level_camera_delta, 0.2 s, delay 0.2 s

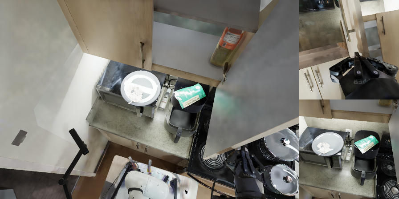R 293 586 115, 12 22 97, -96 -22 17, 0. Camera 1474, 0 91 42, 100 0 0

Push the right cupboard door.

R452490518498497491499
